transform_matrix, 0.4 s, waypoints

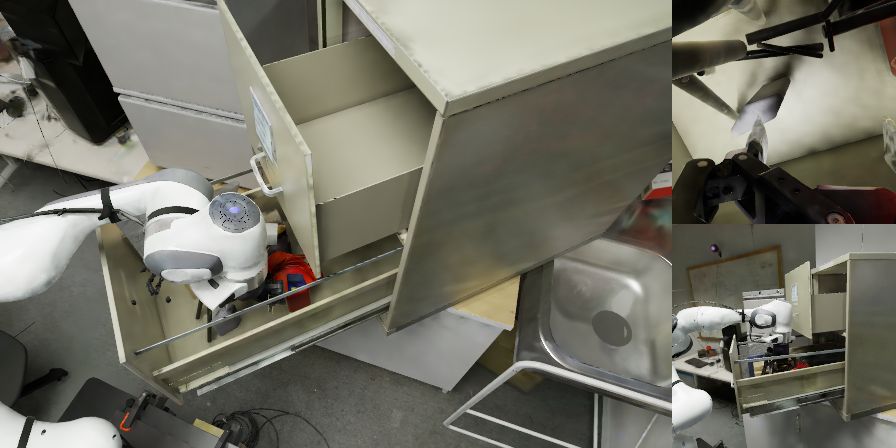R 417 -133 244, -4 11 -99, 43 -90 -12, 91. Camera 156 -453 1107, 51 22 -83, 39 -92 -1
matrix: 0.902 0.430 -0.044 0.417 0.432 -0.895 0.109 -0.133 0.008 -0.117 -0.993 0.244; gripper: 0.091

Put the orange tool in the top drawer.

matrix: 0.850 0.524 0.050 0.472 0.527 -0.846 -0.080 -0.203 0.001 0.094 -0.996 0.212; gripper: 0.090
